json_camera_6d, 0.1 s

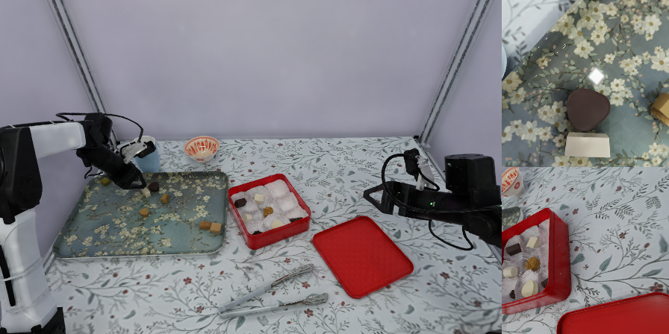R 300 69 680, -50 -5 87, 85 17 50, 92. L -330 42 876, 36 47 81, 68 46 -57, 47. Camera 667, -3 -75 -66
{"right": {"position": [0.300, 0.069, 0.680], "rotation": [0.175, -0.984, 0.042, 0.850, 0.172, 0.499], "gripper": 0.092}, "left": {"position": [-0.330, 0.042, 0.876], "rotation": [0.637, -0.756, 0.152, 0.680, 0.457, -0.573], "gripper": 0.047}}

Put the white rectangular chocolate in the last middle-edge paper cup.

{"right": {"position": [0.300, 0.069, 0.680], "rotation": [0.174, -0.984, 0.042, 0.850, 0.172, 0.499], "gripper": 0.092}, "left": {"position": [-0.326, 0.055, 0.893], "rotation": [0.653, -0.745, 0.135, 0.660, 0.473, -0.583], "gripper": 0.048}}
